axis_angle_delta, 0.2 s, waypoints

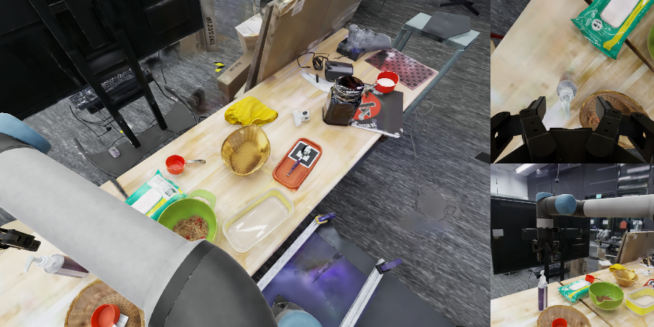R 610 193 266, 0 0 -100, -86 -51 0, 62. Camera 146 2 771, 29 -42 -86, -83 -56 0

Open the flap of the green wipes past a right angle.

position: 0.4 -1.7 -1.1; rotation: 0.00 -0.02 -1.00 2.4; gripper: 6.2
